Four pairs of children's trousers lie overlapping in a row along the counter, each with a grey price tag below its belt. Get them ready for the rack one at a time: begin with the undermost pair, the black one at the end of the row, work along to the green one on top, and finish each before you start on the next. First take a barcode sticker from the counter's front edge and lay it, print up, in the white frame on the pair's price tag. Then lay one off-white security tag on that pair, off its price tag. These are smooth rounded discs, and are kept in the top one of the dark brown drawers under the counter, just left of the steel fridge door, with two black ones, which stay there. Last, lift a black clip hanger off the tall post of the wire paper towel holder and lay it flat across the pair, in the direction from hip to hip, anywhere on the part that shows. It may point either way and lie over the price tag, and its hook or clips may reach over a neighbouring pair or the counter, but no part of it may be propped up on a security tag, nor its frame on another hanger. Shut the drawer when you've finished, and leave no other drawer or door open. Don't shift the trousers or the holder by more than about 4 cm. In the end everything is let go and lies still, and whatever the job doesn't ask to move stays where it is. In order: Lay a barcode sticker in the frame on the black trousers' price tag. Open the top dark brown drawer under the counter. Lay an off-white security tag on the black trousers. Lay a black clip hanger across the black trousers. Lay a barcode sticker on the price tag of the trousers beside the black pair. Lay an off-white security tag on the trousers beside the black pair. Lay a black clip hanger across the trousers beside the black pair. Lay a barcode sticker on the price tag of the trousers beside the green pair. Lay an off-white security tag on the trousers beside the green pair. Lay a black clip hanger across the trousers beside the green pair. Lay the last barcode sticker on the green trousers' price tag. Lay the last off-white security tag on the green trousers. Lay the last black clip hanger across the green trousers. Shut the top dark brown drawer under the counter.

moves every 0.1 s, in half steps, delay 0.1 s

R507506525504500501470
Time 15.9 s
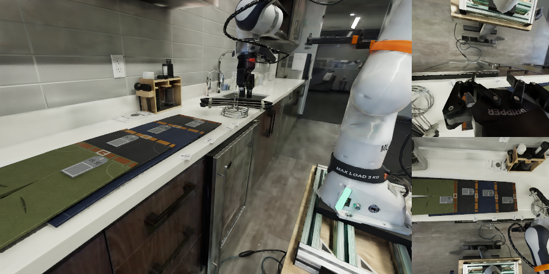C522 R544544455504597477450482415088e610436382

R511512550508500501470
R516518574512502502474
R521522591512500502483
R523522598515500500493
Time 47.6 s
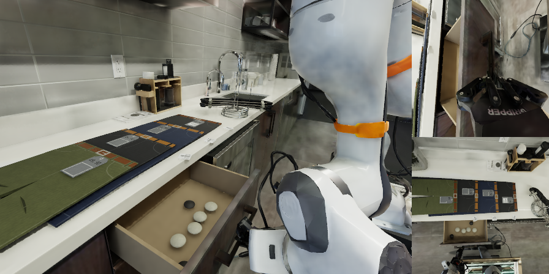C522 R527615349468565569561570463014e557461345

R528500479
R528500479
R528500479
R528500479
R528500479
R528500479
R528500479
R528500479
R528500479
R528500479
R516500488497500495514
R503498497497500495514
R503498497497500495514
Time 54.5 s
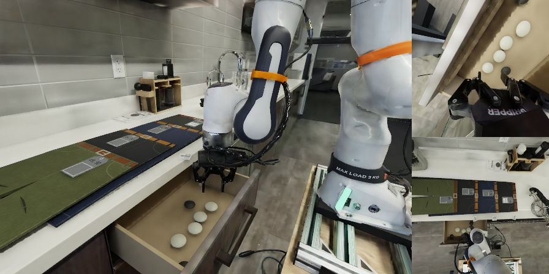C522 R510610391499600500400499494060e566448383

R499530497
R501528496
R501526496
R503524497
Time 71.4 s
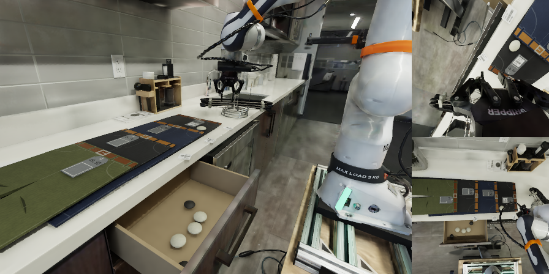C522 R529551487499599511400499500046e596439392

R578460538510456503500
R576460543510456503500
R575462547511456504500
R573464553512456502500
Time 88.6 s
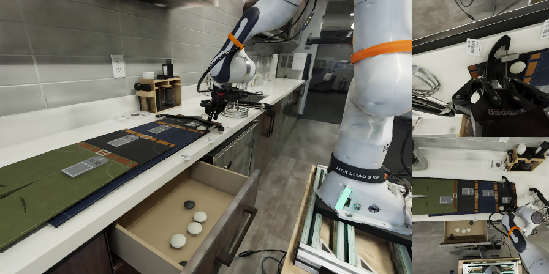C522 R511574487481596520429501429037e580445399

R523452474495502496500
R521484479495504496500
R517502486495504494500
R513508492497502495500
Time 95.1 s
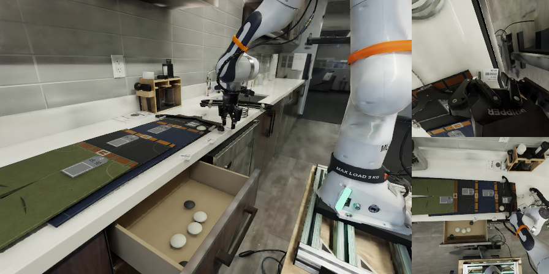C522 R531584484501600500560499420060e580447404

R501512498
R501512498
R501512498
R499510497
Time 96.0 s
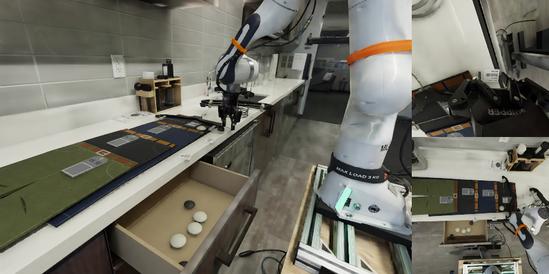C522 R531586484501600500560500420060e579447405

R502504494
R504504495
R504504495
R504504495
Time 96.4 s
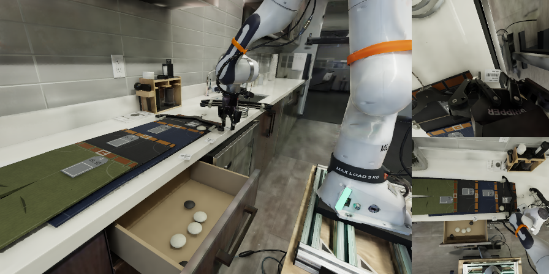C522 R531586485500600501560501420060e579447405

R504504493
R504504493
R504504493
R504500493
R504498493
R504498493498500499472
R504498493498500499472
R505498491498500499475
R501496496500500500485
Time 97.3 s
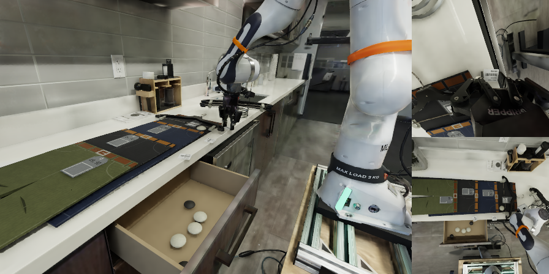C522 R532585484500600500560500420044e580447404

R497498501500500500491
R497498501500500500491
R497498501500500500491
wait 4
R497470501
R497440501
R490398499
R483362493499502497490
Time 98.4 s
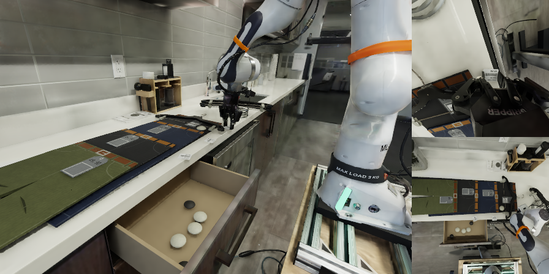C522 R531583484499600500560501420042e581446403

R463372484499516497490
R447398477499530496490
R434436470500538494490
R428466469499540491490
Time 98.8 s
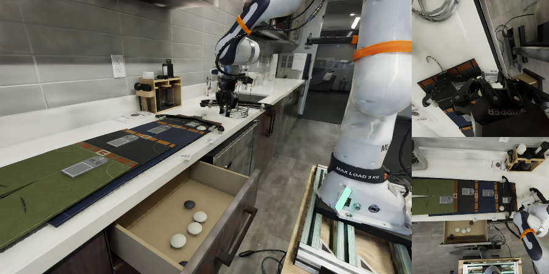C522 R524567482496600500554502416042e586442398

R423480471499540491490
R423484478499540489490
R421486483501540490490
R419486485501540490490
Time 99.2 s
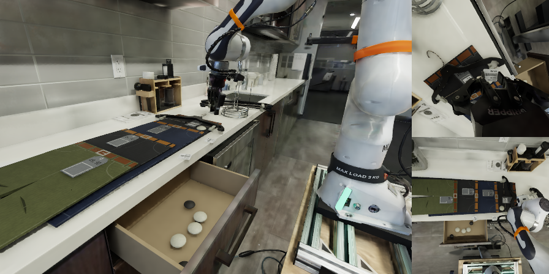C522 R511564476496600500538501407042e583443397

R418486487501542492490
R418484487499542491490
R416484486499542491490
R414484485499542491490
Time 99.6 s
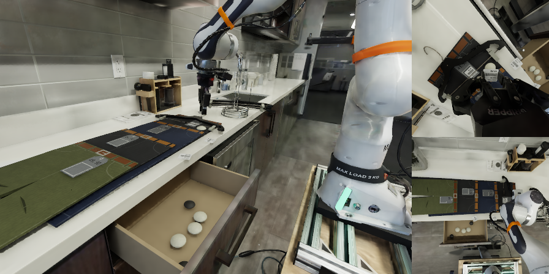C522 R498563472496600500520501402042e578445397

R413486485501542492490
R411486482500542494490
R409486482498542493490
R409486482498544493490
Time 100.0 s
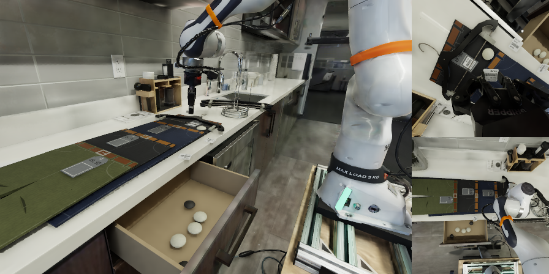C522 R485562468497600500501500400042e571448398

R409484483498544493490
R409486483500544494490
R409486483500544494490
R409486482500542494490
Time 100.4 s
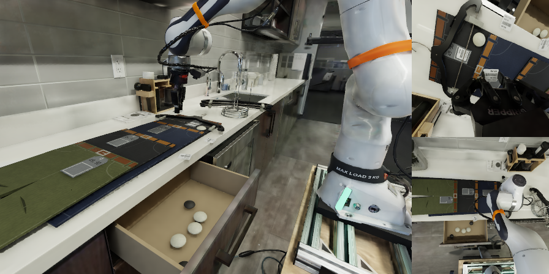C522 R471560464497600500482499402042e565452398

R436488490500532494490
R439488493500530494490
R447488496500530494490
R447486494500528494490
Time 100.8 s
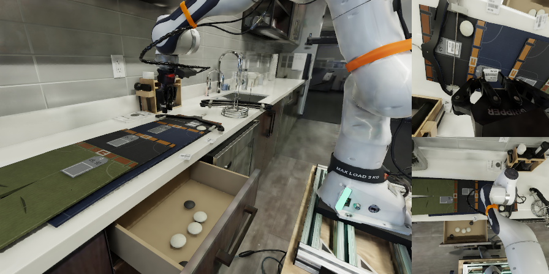C522 R460560461497600500467499405042e558457398

R461488496501522492490
R466488495501520492490
R472490497501518492490
R473488498500518494490
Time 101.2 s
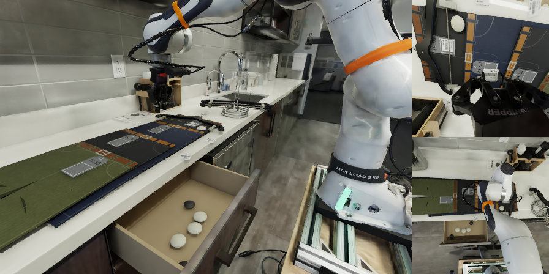C522 R454559460497600500459499409042e554460398

R477488499500516494490
R480488498502516494490
R482488498502514494490
R482488496502514492490
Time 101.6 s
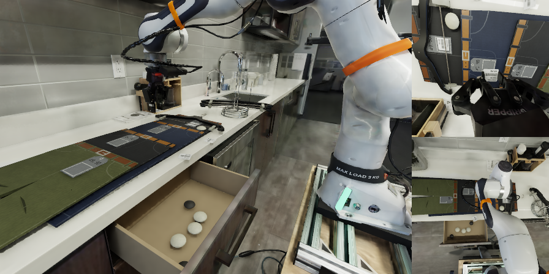C522 R450559459497600499455498411042e552462398

R484488497501514492490
R490490499501512492490
R495490503502510494490
R499492504502508494490
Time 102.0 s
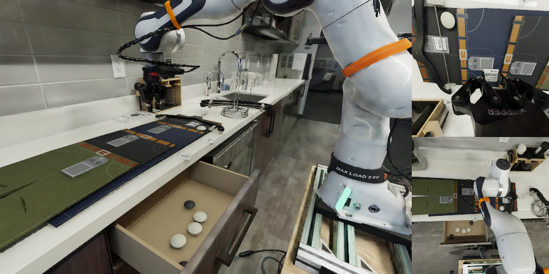C522 R448559458497600499452498413042e551464398

R501490503502508494490
R503490503502508494490
R503490503502506494490
R503490503502506494490
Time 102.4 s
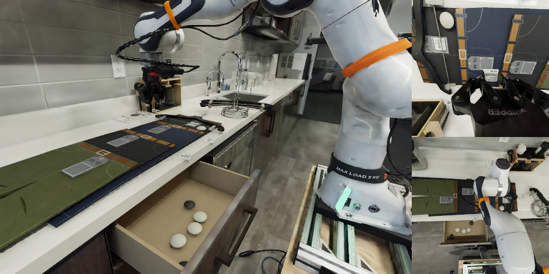C522 R447558458498600499450498413042e550465399

R503494503502504494490
R501498503
R501500504
R503502505
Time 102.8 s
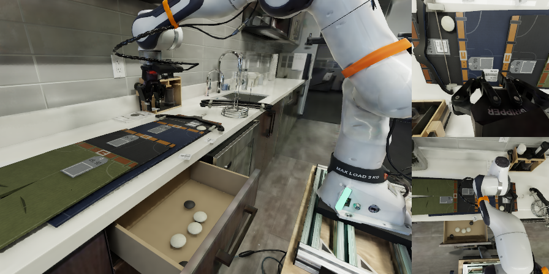C522 R448557458500600499448499414042e549465398

R503502503
R503500503
hold
hold
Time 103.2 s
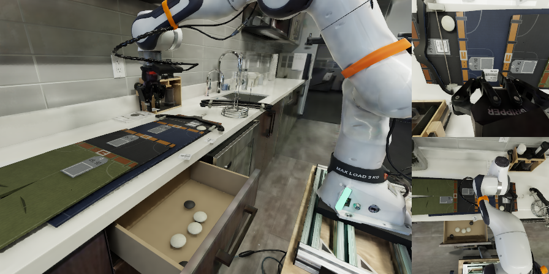C522 R448558458500600499448500415042e549466398

hold
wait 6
R506520495
R511542493
R513564492
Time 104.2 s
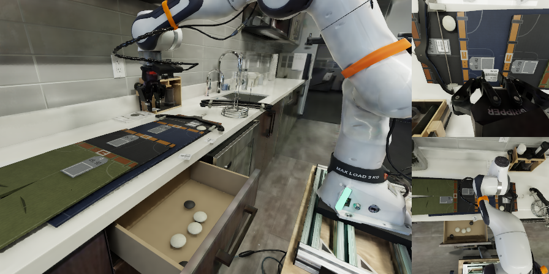C522 R448558459501600500448500414042e549466398

R512580489
R507564492
R502560492
R500552494502500507490
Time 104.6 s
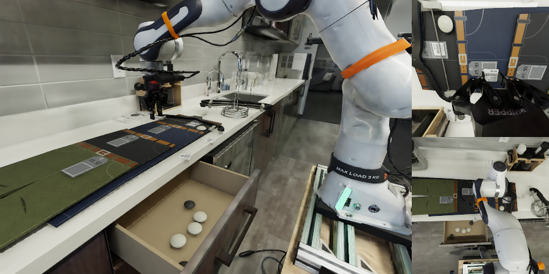C522 R450567458503600499448501415042e548467398

R498548493502500507490
R498538493500500506490
R496534492
R495530494
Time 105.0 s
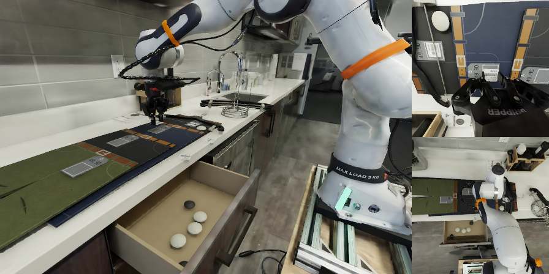C522 R451573458503600500448501415042e547468399

R494530494
R495530494500500506490
R494530494500500506490
R495530494500500506490
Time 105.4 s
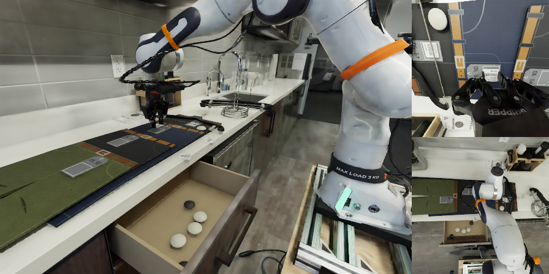C522 R451576458503600500448502415042e546469399

R494528494498500506490
R495522494498500506490
R493516496498500506490
R493512496500500506490
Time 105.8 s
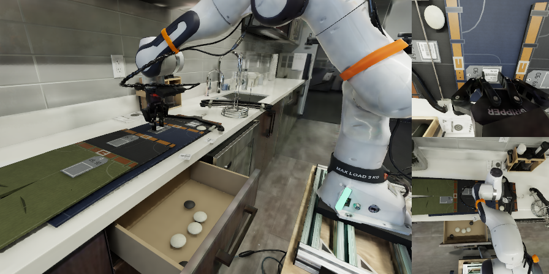C522 R451578458503600500448502415042e546470399

R493510496499500508490
R493510496499500508490
R494510494498500506490
R496508492
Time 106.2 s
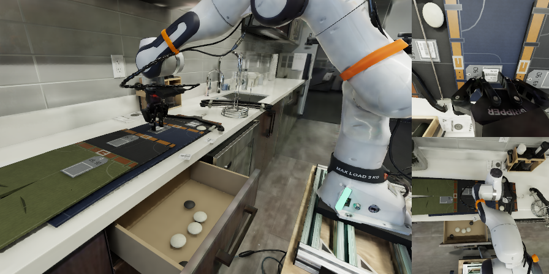C522 R450579458502600501448502415042e546470399

R498504493
hold
hold
hold
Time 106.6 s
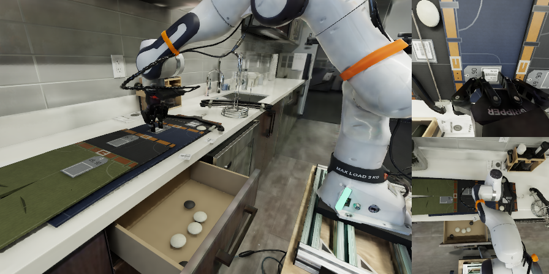C522 R450580457501600501448501415042e546470399

hold
hold
hold
hold
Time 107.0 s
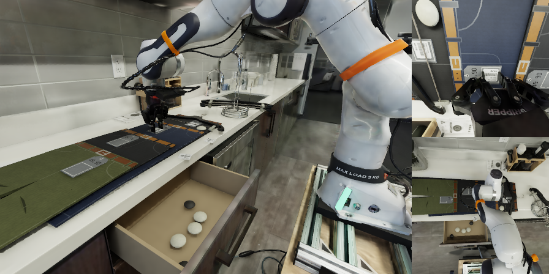C522 R450580457500600500448500415042e546470399

hold
hold
hold
hold
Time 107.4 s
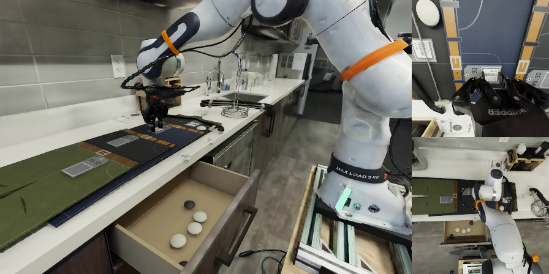C522 R450580457500600500448500414042e546470399

hold
hold
R502500501500500500514
R502500501500500500513
R500500500500500500512
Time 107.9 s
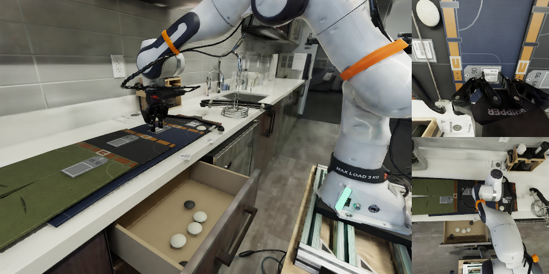C522 R450580457500600500448500415046e546470399

hold
hold
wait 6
R500454500
R503406499
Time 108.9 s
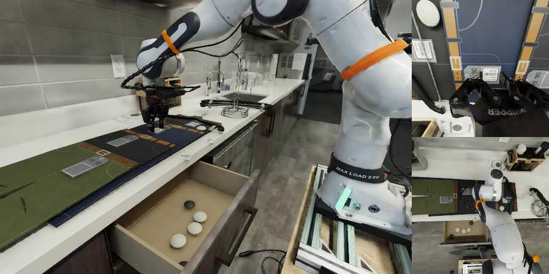C522 R450579457500600500448500415054e546469399

R518394476500508500506
R534400454501514498506
R550438434501520496500
R563476419502524494500
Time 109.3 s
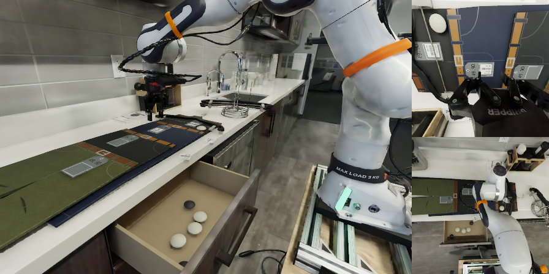C522 R450566454497600498446497416060e551463397

R571500416504526493500
R571510422506528494500
R572510426508528496500
R571506428508528496500
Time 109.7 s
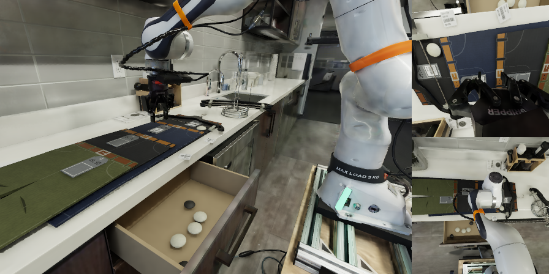C522 R458565440499600496437497422060e558455391

R569502430509528499500
R567498429509528499500
R567498429509528499500
R564498430508528501500
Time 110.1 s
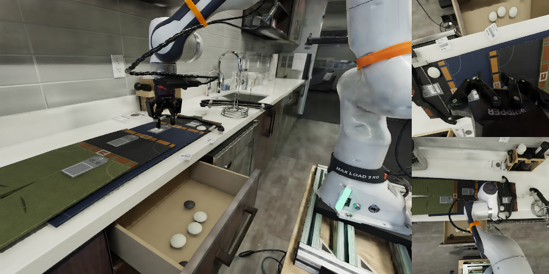C522 R466566428500600497428498430060e565449386

R564498432508528501500
R562498432506528500500
R562498432506528500500
R559498433506528502500
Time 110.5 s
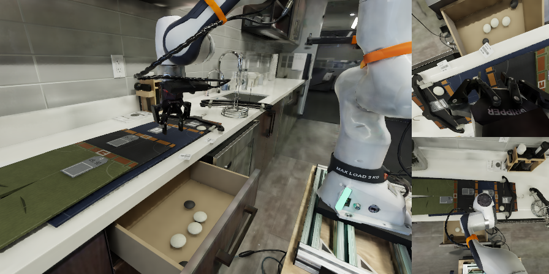C522 R475567416501600497420499440060e574444383

R557498432508528502500
R556498430508528502500
R555498427506528502500
R553496427506528502500
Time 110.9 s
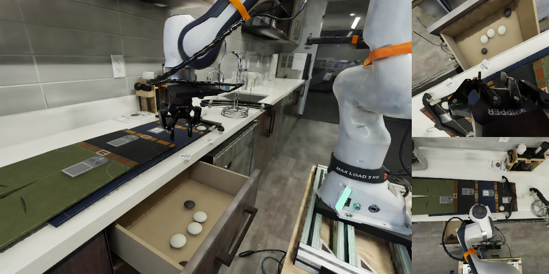C522 R484568404501600498413500450060e582441381

R550496428506528502500
R550496430505528504500
R550502430505528504500
R549506432505528504500
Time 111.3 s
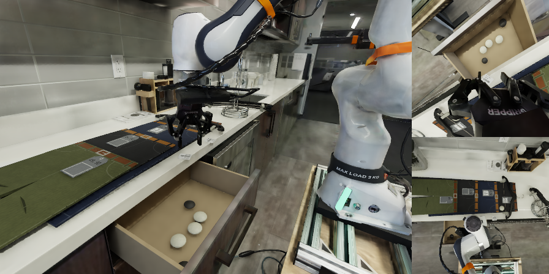C522 R492569392502600498408501461060e589438380

R543522436505528504500
R540536441505528504500
R529556457505520504500
R518572470506514502500
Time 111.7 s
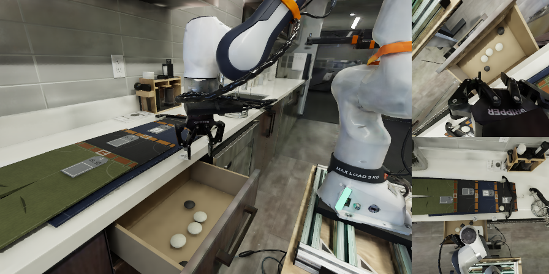C522 R499574381501600498404500472060e593437378

R504584487506508502500
R492594498506506502500
R485602501504504501500
R482606503504504499500
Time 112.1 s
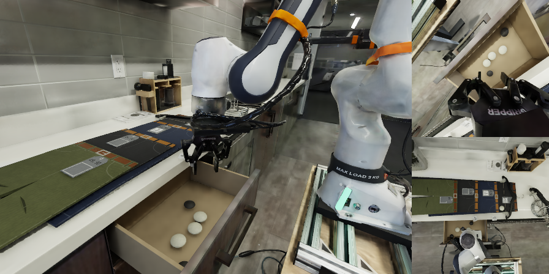C522 R503585378500600499403499474060e588439377

R481608500
R479608500
R477578499
R472572502
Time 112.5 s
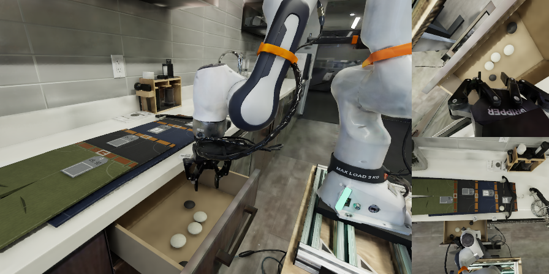C522 R505599378500600500403500475060e575443376

R470566503
R467564504
R471550505
R471548505
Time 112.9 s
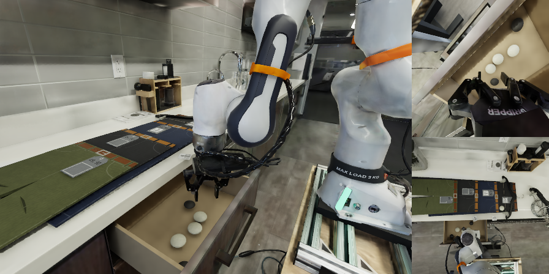C522 R504607377500600500403500476060e567447375

R471542505
R472540504
R473536504
R473534504
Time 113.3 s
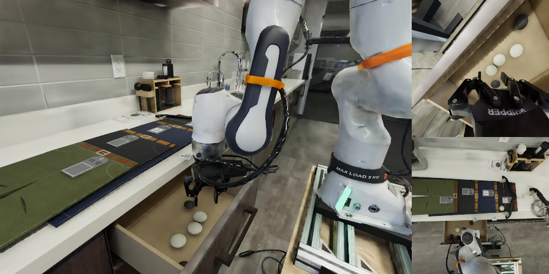C522 R504612378501600500403501476060e562450374

R473534504
R473532504
R475532505
R475526505
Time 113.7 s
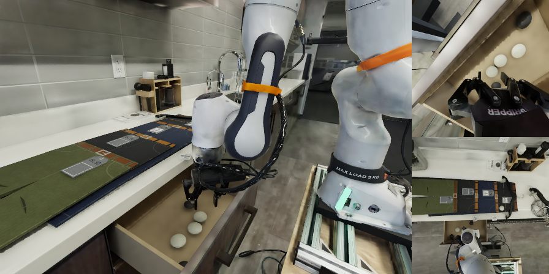C522 R504615378501600500403501476060e559452374

R475522505
R475516505
R475514505
R475512505
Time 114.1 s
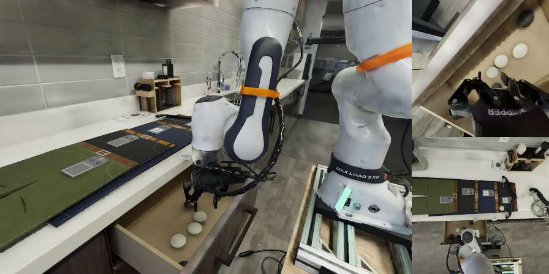C522 R504616378501600500403501476060e557453374

R476512503
R480510502
R487510502
R493506502
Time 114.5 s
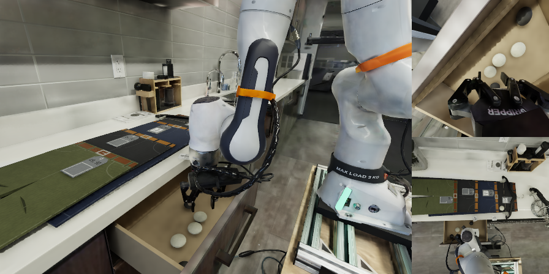C522 R502617378500600500403500476060e556454374

hold
hold
R501496498
R503496499
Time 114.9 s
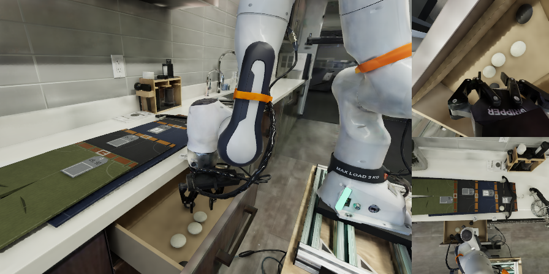C522 R501618378500600500403500476060e555455374

R503496499
R503496499
R503496499
R503496499
R503496499
R502496501
R501496503500516500500
R501496504500532500500
R501500504500544500500
R499504504500550500500
R499532502502536501500
